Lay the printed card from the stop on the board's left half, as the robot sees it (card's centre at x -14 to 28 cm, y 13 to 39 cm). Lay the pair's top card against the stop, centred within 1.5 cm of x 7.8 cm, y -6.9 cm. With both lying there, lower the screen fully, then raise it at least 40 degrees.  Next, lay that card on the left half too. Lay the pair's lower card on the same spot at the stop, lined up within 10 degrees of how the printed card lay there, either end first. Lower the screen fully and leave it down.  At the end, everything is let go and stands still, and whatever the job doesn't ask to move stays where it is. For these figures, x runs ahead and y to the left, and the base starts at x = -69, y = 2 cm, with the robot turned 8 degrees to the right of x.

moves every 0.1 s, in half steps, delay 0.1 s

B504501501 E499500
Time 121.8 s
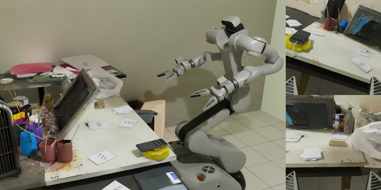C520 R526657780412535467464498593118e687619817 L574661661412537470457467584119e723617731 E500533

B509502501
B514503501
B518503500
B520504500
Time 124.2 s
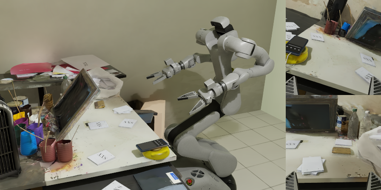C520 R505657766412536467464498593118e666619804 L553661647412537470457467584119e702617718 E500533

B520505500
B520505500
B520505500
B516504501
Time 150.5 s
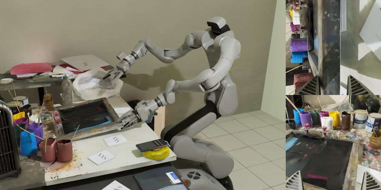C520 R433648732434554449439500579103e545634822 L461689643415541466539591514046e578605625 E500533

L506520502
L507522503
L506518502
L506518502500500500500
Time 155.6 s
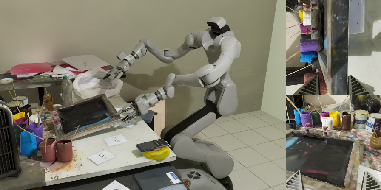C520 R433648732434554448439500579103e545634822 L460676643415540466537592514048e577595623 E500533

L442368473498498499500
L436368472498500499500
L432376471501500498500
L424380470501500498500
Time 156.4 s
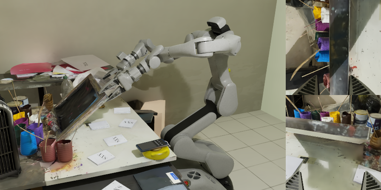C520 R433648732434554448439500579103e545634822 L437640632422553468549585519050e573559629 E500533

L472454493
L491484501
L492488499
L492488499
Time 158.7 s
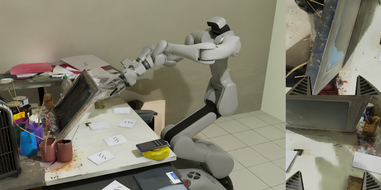C520 R439658731428557460451499587103e551641818 L445638646418552475537581545076e577567622 E500533

R521528491501510498500e518520486 L515562544531492510508
R516520491501506498500e513514488 L520568536523494502500
R519518490498508499500 L517570533525492501508
R524528488498510499500 L511570543535488505508e503560499
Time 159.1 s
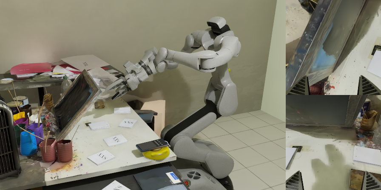C520 R443663730426557464456499590103e554645816 L446645652416549478529575559085e578578620 E500533

R529534488499512497500 L512586546537486504509e499572504
R525534491501514498500 L505582541537484504506
R526532489501514498500e555550421 L502586539536482501507
R527530487499512497500e575560386 L499586536537480499505
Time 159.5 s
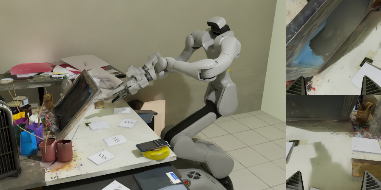C520 R447669729423558472465498594103e561651809 L446656659415548481517560578096e578590621 E500533

R539542477496510494500e576542401 L492580531535478499505
R532538485497512497500 L489580528536478497500e491578535
R534538485499512497505 L485578526534476496500e488578541
R530536488499512497505e564512437 L488586525532476495500
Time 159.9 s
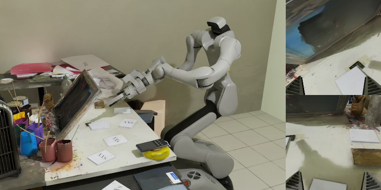C520 R453677727422559479473499596104e575659791 L442668663417551479501540592101e576603627 E500533

R530536488497514497500e560508440 L483578526531474497500
R535540482498512495500 L479572522531474497500
R519524490499508497500 L490550520520486497500
R512520496501508498500e534498464 L493542519519486497506e492536536
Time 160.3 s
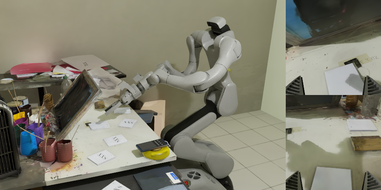C520 R458683725421560485482500598106e585661782 L437679665421556475485522596101e572613636 E500533

R513520499501508498500e541496456 L488544515520482497506e492538542
R524526488498506495500 L491554518519484497500
R516518493 L496534516512492498500
R508512497500504500500 L495524513509494499500
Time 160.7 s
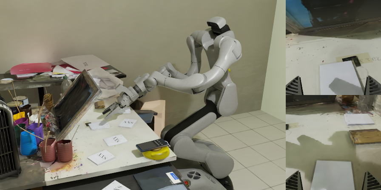C520 R461687725422561489487500599106e592660776 L435686666424559473474511596106e570618643 E500533

R507512498502506501500e530492467 L494526510509492499500
R507512498e536490458 L494524510509492499500
R514516491497502497500 L494520509509494499500
R510512497 L496518509509494499500e501520520
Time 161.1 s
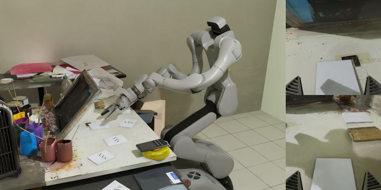C520 R462689725421561492490500599106e596659772 L433689666425560472469506595106e569619646 E500533

R504508500501502498500 L498520510507494498500e502522522
R505508498e521488468 L502530516506498496500
R505506498500504500500e527486463 L501526513507498498500
R511510494 L499516508
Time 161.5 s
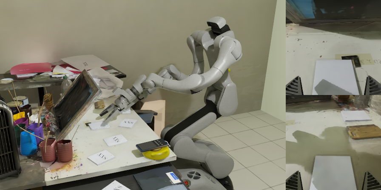C520 R463690725421561494491499600106e599658769 L432691666427561471465502594106e569621650 E500533

R503504497 L501512509
L502508507
L502508505
L502508505
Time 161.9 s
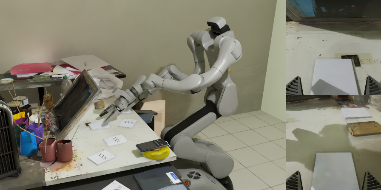C520 R464691724421562494492500600106e601657767 L432692667427562471464501593106e569622650 E500533

L500506504
L501504503
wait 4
R485510500502498490500 L485510494504498489500
R467520502502496479500 L470520488508496480500
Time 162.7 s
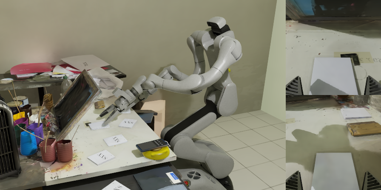C520 R463692724422563494492500600107e600657766 L432694667428563472464500593106e568621651 E500533

R464516499500498483500 L466514489507498483500
R471512491500498489500 L472512495504500491500
R481518495500498494500 L484514498
R484516496 L487514499
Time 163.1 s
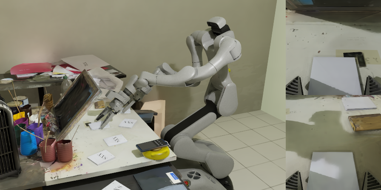C520 R458696725429570494491500600107e590655759 L427698665435571474463500593106e560611658 E500533

R491510501 L490506498
R494502504 L494498498
R494500504498500499495 L498498499500500500495
R495500502498500499495 L498498499500500500495
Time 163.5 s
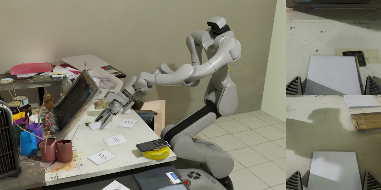C520 R457698724430571493490500600106e589655759 L426700665435571474463500593106e558609661 E500533

R497498501500500500494 L498498499500500500494
R500500500500500500494 L498498499500500500494
R500502500500500500494 L498500499500500500494
R500502500500500500494 L498500499500500500494
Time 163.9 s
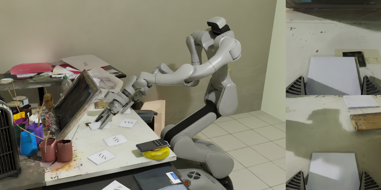C520 R456698724430571493490500600096e588655759 L425700665435571474463500593095e558609661 E500533

R500500500500500500494 L500500500500500500494
R500500500500500500494 L500500500500500500494
R500502500500500500494 L501502498500500500494
R500502500500500500494 L501502498500500500494
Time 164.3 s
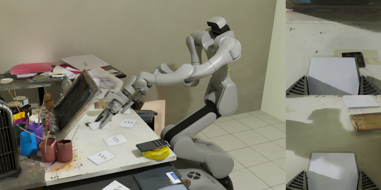C520 R456698724430571493490500600086e588655759 L425699665435571474463500593085e558609661 E500533

R500500500500500500494 L501502498500500500494
R500500500500500500494 L500502500500500500495
R500500500500500500495 L501502498500500500495
R501502498500500500495 L500502500500500500507
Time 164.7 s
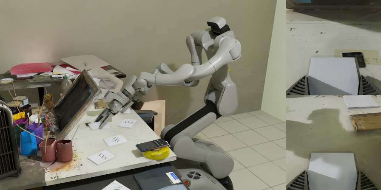C520 R456698724430571493490500600084e588655759 L425699665435571474463500593084e559609660 E500533

R503476499500500506507 L500476500496500505500
R503452499499500513500 L502452501494500510500
R502442505499500514500 L504444501495500513500
R502442507499502514500 L505446498495500513500
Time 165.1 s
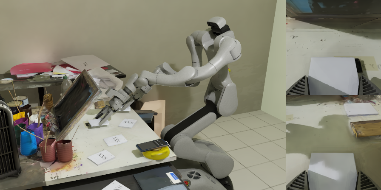C520 R457691723426567492490501599084e590656760 L425693665431567472463501593084e561612657 E500533

R502466507501502509500e516498498 L503470499497500507500e518530486
R500490504e507496492 L501492498e509520499
L505512510
L502506507
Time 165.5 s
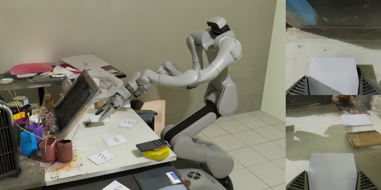C520 R456685725422563493491500600084e593656761 L426687664428563470462500592084e564616654 E500533

hold
hold
hold
hold
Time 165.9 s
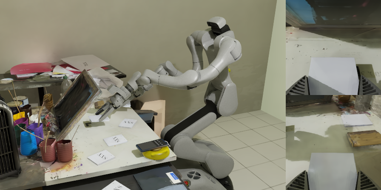C520 R457685725422563493491500600084e592656761 L426687665428563471462501593084e565617653 E500533

R475502482500494500500 L524502488
R452500464500488500500 L548504476
R436496462499486502500 L564512467
R450494474499490502500 L547514478501498496500
R453494471502492501500 L547514478e541540482
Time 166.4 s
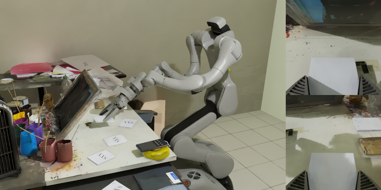C520 R449686718423563486483500598084e584656760 L434686660428563470462501593084e572623647 E500533

R449496454500490500500 L556510477e553550480
R446496446499488502500 L568518475
R458494464499494502500 L548516482501498498500
R465494458499494502500 L547512480
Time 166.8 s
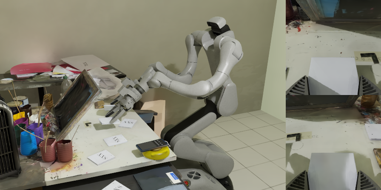C520 R441687710425563482476499597084e574654759 L444687655429563470461501592084e581630642 E500533

R463496440498492499500e448486495 L556510477
R459496435498490499500e441480492 L566512470501500496500e565554504
R463492462 L547516484e547546518
R473494455499496502500 L548522497
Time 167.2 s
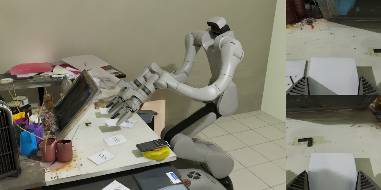C520 R435687699426564477470500595084e566651757 L453687648429564469460500592084e592637640 E500533

R475498438500496500500 L555512485501500498500
R475498428500494500500 L564510474e561536504
R479494449 L546514488e545532518
R480494451500496500500 L546516492503500497500
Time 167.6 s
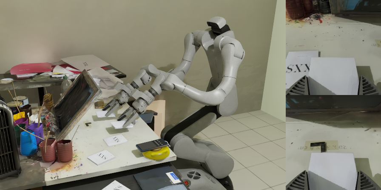C520 R432688687428564474467500594084e560647753 L464688644430564468459501591084e602643640 E500533

R482498437e464470477 L555510485
R480496425498496499500e460464471 L563510475
R480494453 L547510484501500498500e541528527
R480498453501496498500 L549510485501498496500e542534536
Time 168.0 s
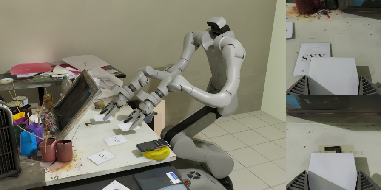C520 R429690676429565473464500593084e555641748 L473688638430564468459500591084e612646640 E500533

R480510443501496496500 L559516493
R477506437501496496500 L566512481
R477516459502498494500 L563522475502500494500e555512509
R476526480504500491500 L560534472504500491500e544512515
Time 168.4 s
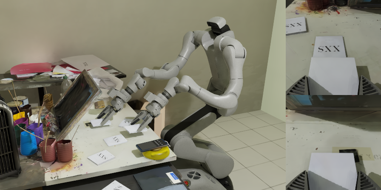C520 R427694665433568472461500592083e550633742 L485690633432566467457500590084e621650643 E500533

R481516493502502494500 L537528489505500493500
R486498497e481488503 L509530499505500493500
R491504501e487502510 L491534501506502491500
R485502511499502502518 L490526503504502495500
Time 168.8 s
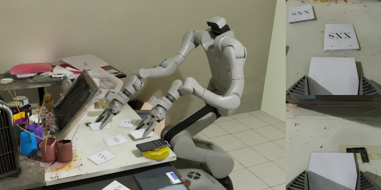C520 R426698662435571472460500592083e545627739 L491696629436570469457501590084e626652645 E500533

R491498505500502500518 L493514506
R495498502498500499511 L496506505500500500518
R496498500 L498504499500500500518e499504508
L497500501500500500510
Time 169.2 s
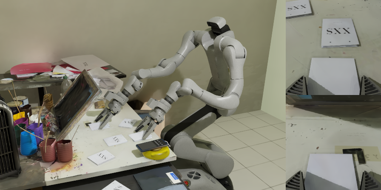C520 R424697663435571472461500592099e544627740 L490699630436571470458500591095e624651645 E500533

hold
hold
hold
R501480503498500506500
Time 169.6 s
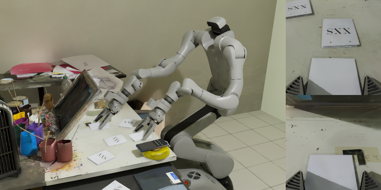C520 R424697663435571472461500592099e545628741 L490699630437571470458501591101e624652646 E500533

R503458503496500511500
R509454510495500513500 L497466503496500509500
R512456518495498513500 L496430505493502519500
R515466527498496510500 L482426508493508517495
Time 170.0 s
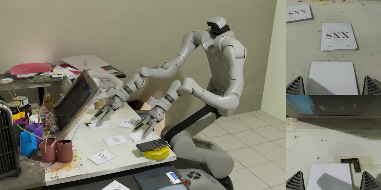C520 R425688664430564469461501592099e548634745 L489694630434568469458500591101e625652645 E500533

R517474534500496506500 L468438509493512512495
R517478533498498506500 L460440508494512510495
R515478534499498504500 L456440508496514509494e475484477
R515480538499498504500 L451442511497516507494
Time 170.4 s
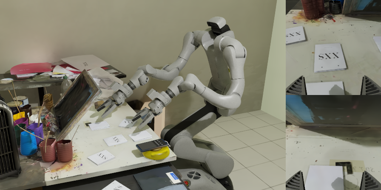C520 R428681670427560467458500591099e552642752 L483681633425561472466500594092e625649642 E500533

R512476539499496504500 L449442510497518507494
R509490527 L467464507498512506495
R509488527499498502500 L467464507498510506494
R512480530499498504500 L456454513500514506494
